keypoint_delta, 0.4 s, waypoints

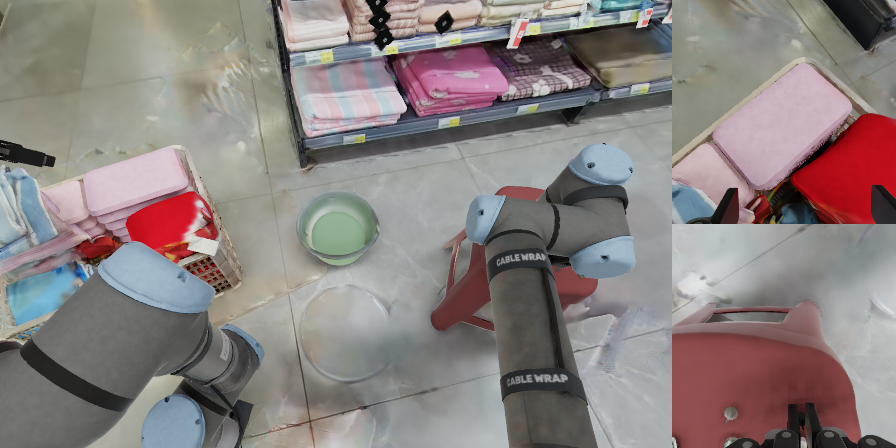R 401 735 343, 1 100 0, -95 1 30, 8. L -606 567 476, 14 88 46, 96 0 -28, 87. Camera 1171, 0 87 49, 100 0 0

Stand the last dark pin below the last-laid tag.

R501506500493499502508499497 L500500500504500499495500502
